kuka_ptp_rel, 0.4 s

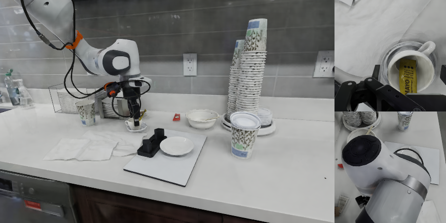R joints 5 26 -5 -111 3 137 31, 624 0 39, 0 0 -100, 53 85 0, 88. Camera 130 -571 356, 74 58 -34, 60 -80 -3

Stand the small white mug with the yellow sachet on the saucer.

PTP_REL {A1 0.00, A2 0.09, A3 -0.03, A4 0.18, A5 0.03, A6 -0.10, A7 -0.05}
